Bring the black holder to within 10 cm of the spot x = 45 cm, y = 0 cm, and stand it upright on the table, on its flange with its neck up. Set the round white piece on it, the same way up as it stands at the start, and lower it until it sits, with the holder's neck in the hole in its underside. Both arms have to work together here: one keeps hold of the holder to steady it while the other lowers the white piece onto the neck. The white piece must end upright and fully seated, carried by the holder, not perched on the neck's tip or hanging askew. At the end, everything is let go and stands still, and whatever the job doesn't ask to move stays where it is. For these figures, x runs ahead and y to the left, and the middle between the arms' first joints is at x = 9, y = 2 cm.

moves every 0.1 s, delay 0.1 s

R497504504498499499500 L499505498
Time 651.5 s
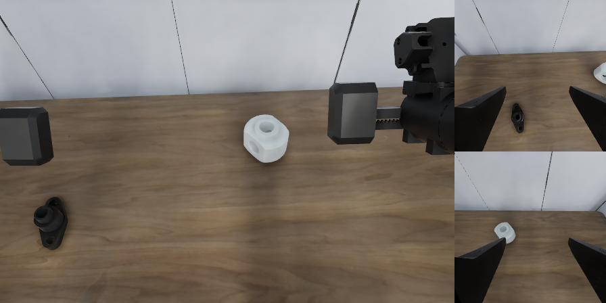C554 R550575324498563578600501502087 L428580322501567574600499499087

R494508507497497498500 L498508497500498500500
R486518515493493496500 L495518494501496500500
R480525521490490495500 L494524491501495500500
R475532527487487494500 L491536488501494500500
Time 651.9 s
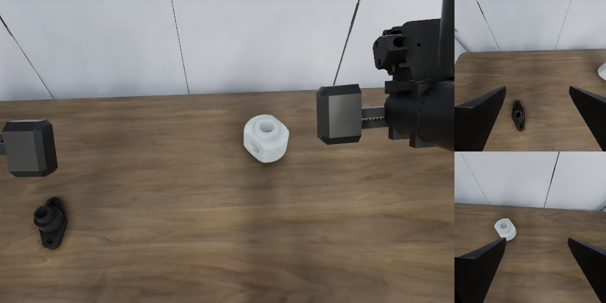C554 R547580328496569573600497508086 L427586320498567574600500502087

R473535530486486493500 L490542486502493500500
R472537532486485494500 L489546485502492500500
R471537531487484495500 L489545484502492500500
R471537531487483496500 L489546484502492500500
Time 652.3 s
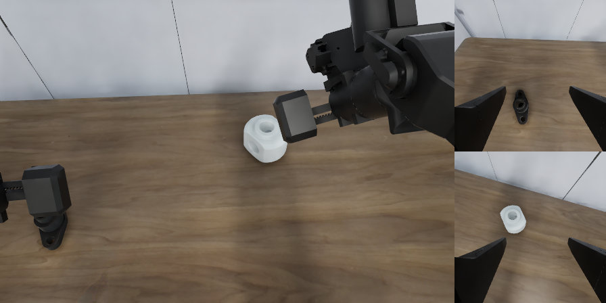C554 R536595340490582556595492529086 L423603313491566574599501512087

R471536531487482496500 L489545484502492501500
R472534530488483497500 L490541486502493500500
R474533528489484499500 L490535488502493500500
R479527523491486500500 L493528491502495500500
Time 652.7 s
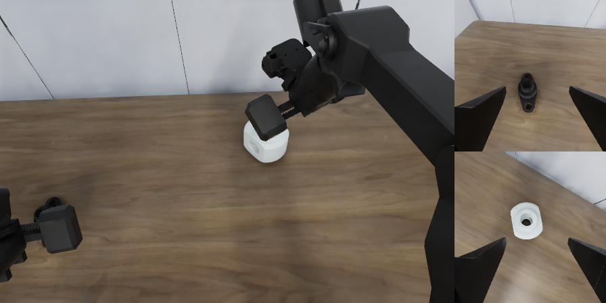C554 R525610352483591537585495552086 L419620307483564574598501522087

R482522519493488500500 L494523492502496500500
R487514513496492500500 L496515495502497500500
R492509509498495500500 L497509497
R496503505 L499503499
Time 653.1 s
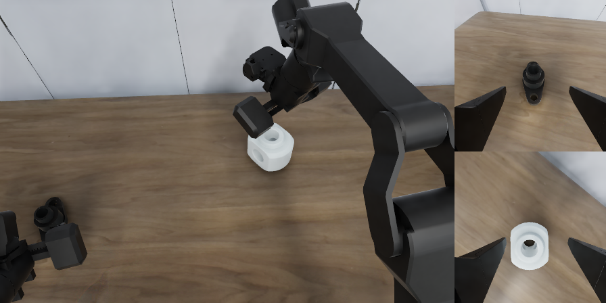C554 R518619358478594525577501564086 L417629304479563575596501527087

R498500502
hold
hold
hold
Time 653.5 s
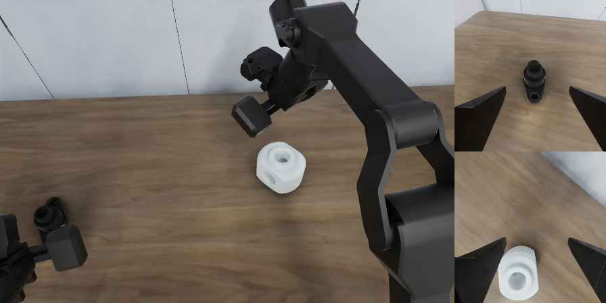C554 R518620359478594525576501565086 L417630304478562575596501527087

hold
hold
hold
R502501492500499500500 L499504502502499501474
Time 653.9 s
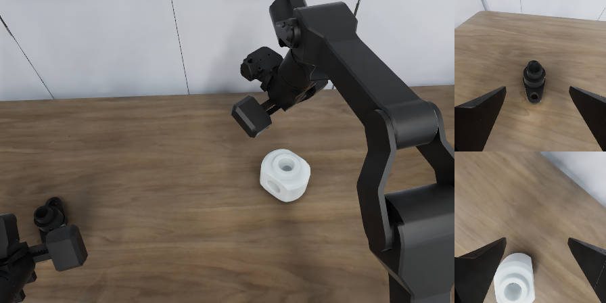C554 R518620359478594525576501565086 L417629304478562575596501527087

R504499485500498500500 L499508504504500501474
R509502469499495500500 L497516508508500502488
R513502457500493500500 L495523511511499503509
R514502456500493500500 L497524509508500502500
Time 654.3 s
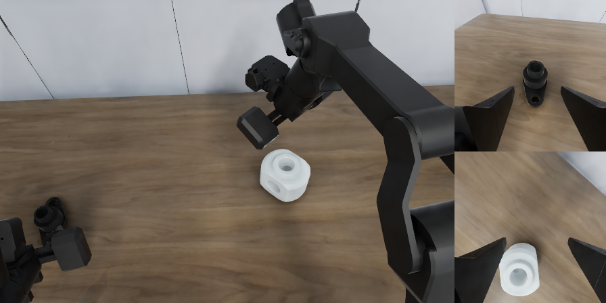C554 R520620350476594523573502568086 L416634306477556579596500528061

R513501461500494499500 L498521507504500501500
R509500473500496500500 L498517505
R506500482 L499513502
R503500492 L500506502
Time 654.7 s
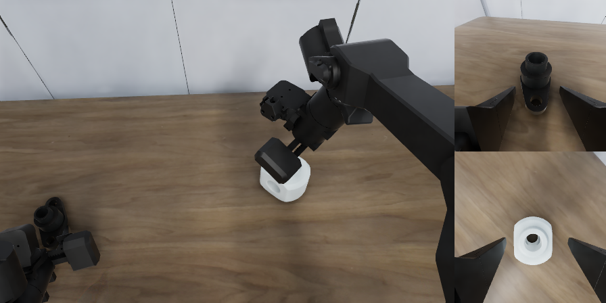C554 R525619336474594521568502574086 L415641309476551583596500528060

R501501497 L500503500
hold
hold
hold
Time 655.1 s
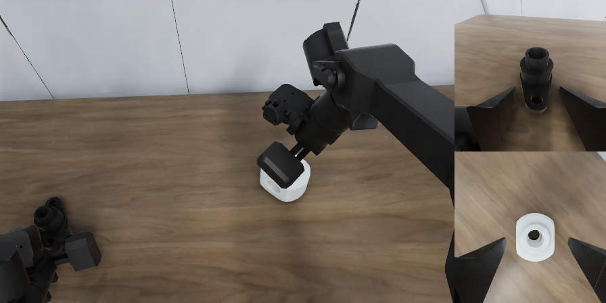C554 R525620335474594521568502574086 L415643309476551582596500528060

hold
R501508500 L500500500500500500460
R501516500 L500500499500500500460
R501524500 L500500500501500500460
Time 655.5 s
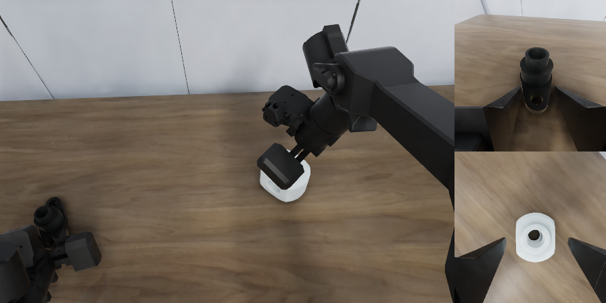C554 R525621335474594522568502574086 L415643309476551582596500528040

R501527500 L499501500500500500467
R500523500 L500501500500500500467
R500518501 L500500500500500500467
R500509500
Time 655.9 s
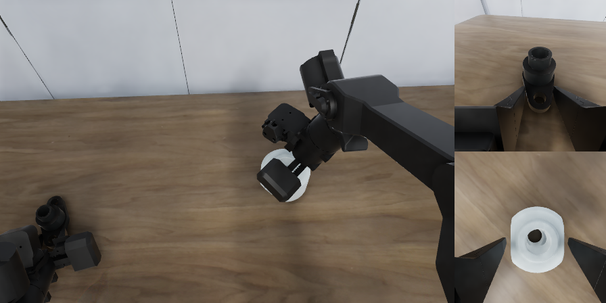C554 R526630335474594522568502574086 L415643309476551583596500528034

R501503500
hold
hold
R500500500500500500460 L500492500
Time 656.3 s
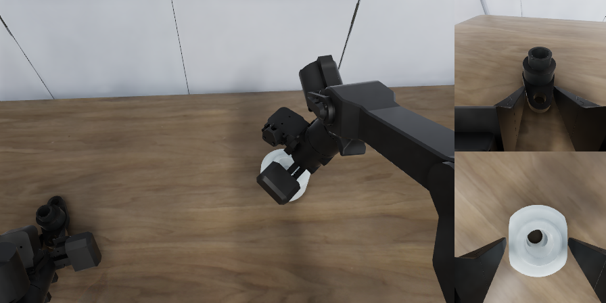C554 R526632335474594522568502574086 L415643309476551583596500528034

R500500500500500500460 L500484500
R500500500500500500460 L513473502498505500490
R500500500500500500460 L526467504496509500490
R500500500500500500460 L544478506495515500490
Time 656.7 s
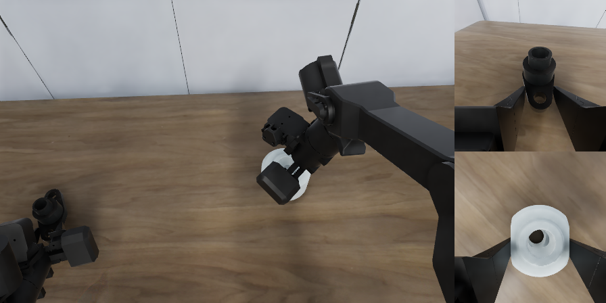C554 R526632335474594522568502574067 L418636309479552583597500524034

R500500500500500499460 L554492506495518500490
L558498507496520500490
L558500507496520499490
L558500507498521499490
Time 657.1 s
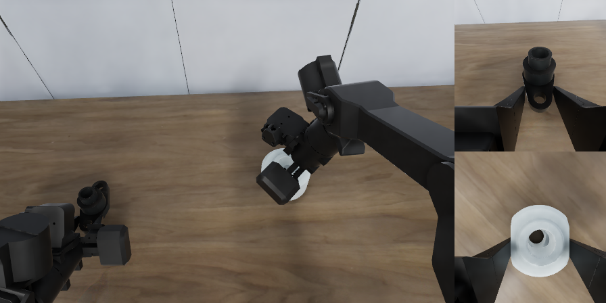C554 R525632335475594522568501574067 L439632312500558581600502499034

L559499507500521499490
L559498507502521498490
L558498507503521498490
L558499508504521498490
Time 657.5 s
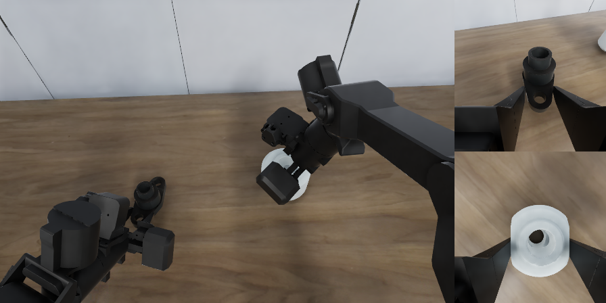C554 R525632335475594522568501574067 L462633315524558578596499471034

L558499507505520498490
L548508506505516498490
L537517504505513498490
L519522502503507499490
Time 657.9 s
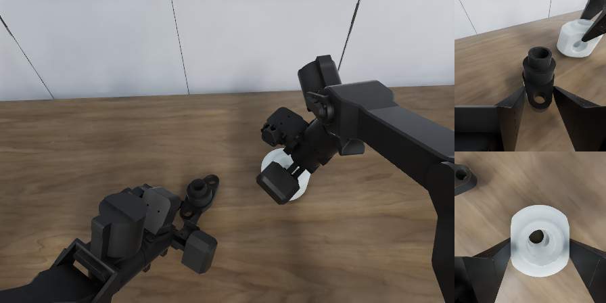C554 R525632335475594522568501574067 L483635317544553572585499448034

L507522501
L501517500
L499513500
L500505501
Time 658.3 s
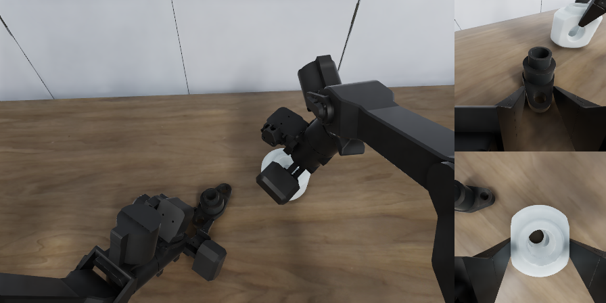C554 R525632335475594522568501574067 L486643318548551571583500444034

L500503500
L499502499
hold
L499503499
L500502499
L499502499
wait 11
R501491500
R500482500 L500499500
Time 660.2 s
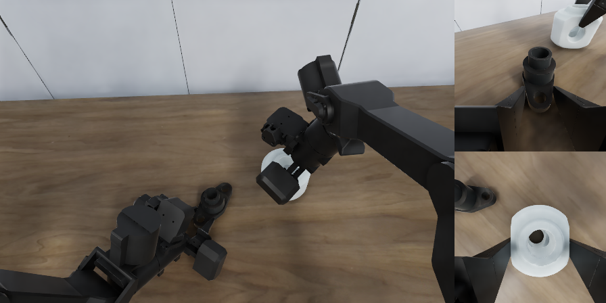C554 R525632335475594521568501574067 L486643318549550571583500444034

R495465499500504500490
R491452497499507500490
R476461491498520500490
R465478487496531499490
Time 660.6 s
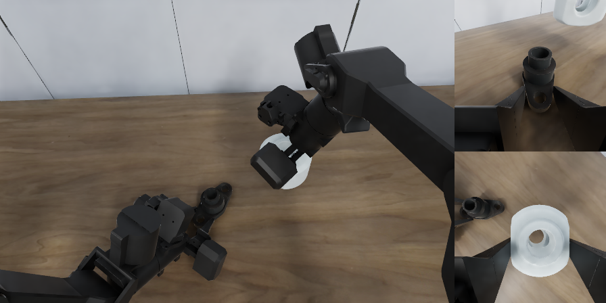C554 R523618334477595523573502568067 L486643318549551571583500444034

R457494485496538499490
R457499485498538500490
R457502485501538501490
R458502485502538501490
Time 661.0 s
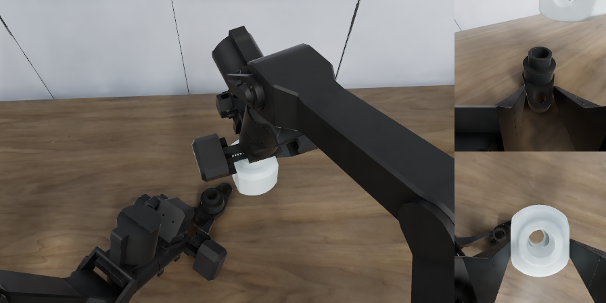C554 R506615328493596528597500525067 L486643318549551571583500444034

R463502487503532501490
R470501489503527501490
R480501493502518500490
R487500496502512500490
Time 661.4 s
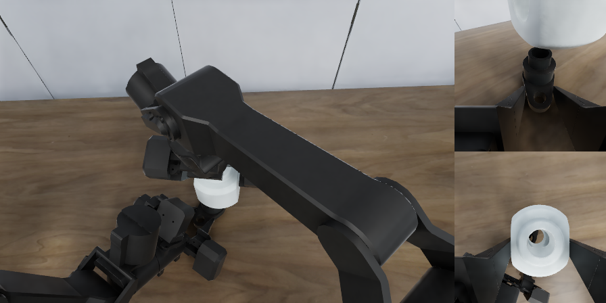C554 R493615323507594533599499483067 L486643318549551571583500444034

R494501499501505500490
R498500499
hold
hold
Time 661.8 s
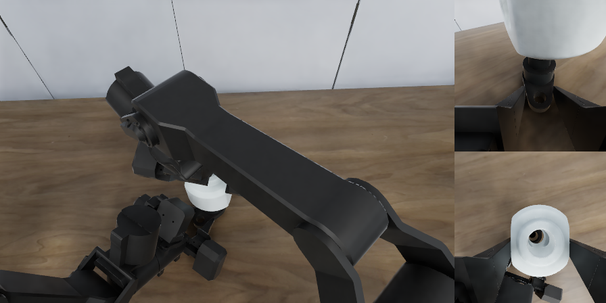C554 R491616323509594534597499476067 L486643318549551571583500444034

hold
R498503501
R496506501
R496508500
R498508500
R499508500
R499508500
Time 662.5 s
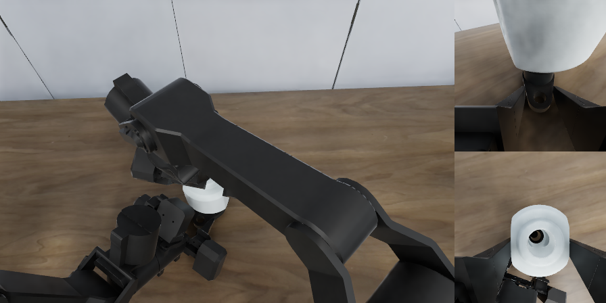C554 R489618323509594534597499476067 L486643318549551571583500444034

R500508500
R500508500
R500508500
R500508500
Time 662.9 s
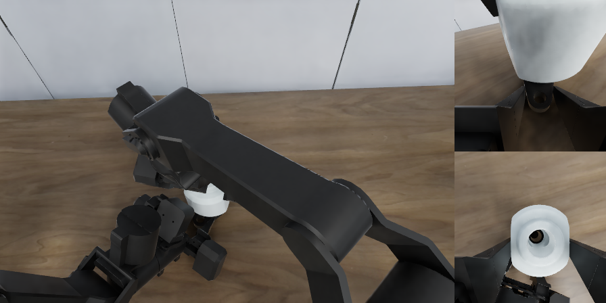C554 R490621323509594534597499476067 L486643318549551571583500444034

R500508500
R500505500
R501503500
R500503500
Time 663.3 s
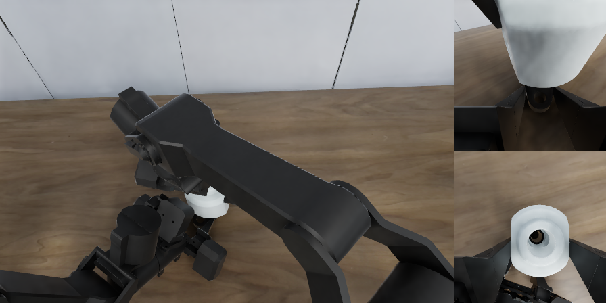C554 R490623322509594534597499476067 L486643318549551571583500444034

R500502500
R500502500
R500503500
R501502500
R500502500
hold
R500502500
R500501500499500500519 L500498500500500500537
R500500500499500500519 L500497500500500500537
R500500500500500500519 L500498500500500500535
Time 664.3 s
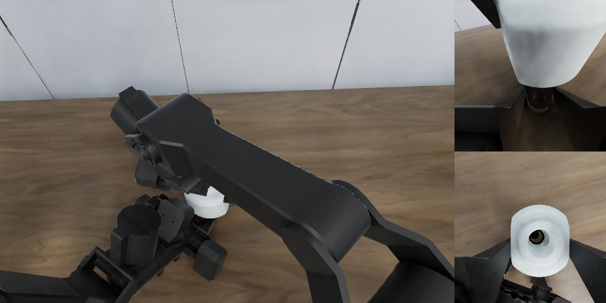C554 R490623323509594534597499476076 L486643318548552571583500444046

L501497501501500499514
R500490499 L502497501
R500481500 L502496501
R505466500 L498493496500500500500
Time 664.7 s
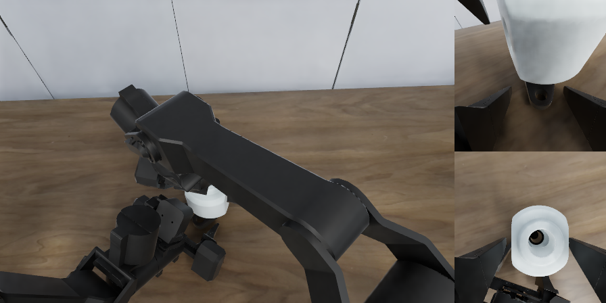C554 R490621323509594533597499476086 L485644318547552571583500444071

R511456498 L494490491498500501500
R527468495 L488488483496500503500
R538485493 L485485478495500503500
R532496494 L487488482496500503500
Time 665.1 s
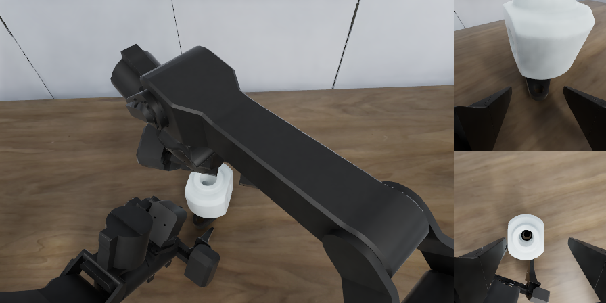C554 R497608322509594534597499476086 L482639313546556569583500444071

R521496497 L491491488
R509498498 L496495495
R503500499 L499498498
hold
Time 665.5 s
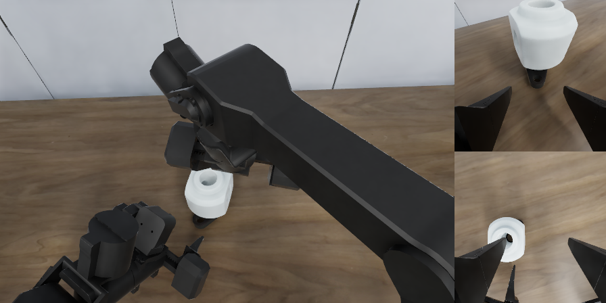C554 R504607321509594533597499475086 L479636309545559567583500444071

hold
hold
hold
hold
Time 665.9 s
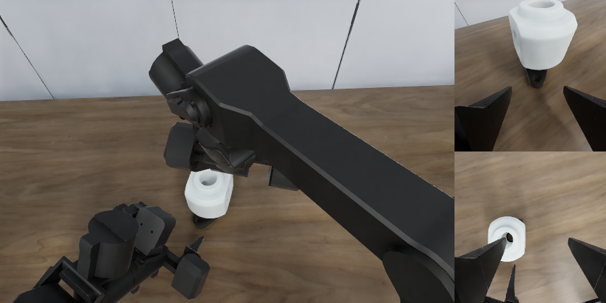C554 R504607321509594533597499476086 L479636308545558567583500444071

hold
hold
hold
hold
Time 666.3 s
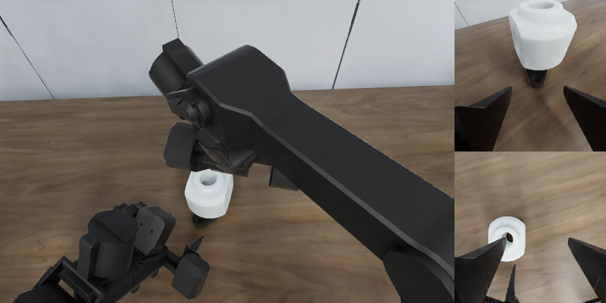C554 R504607321509594533597499476086 L479636309545558567583500444071

hold
hold
hold
hold
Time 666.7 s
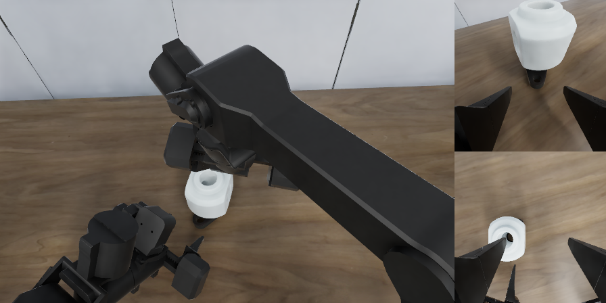C554 R504607321509594533597499476086 L479636309545558567583500444071

done
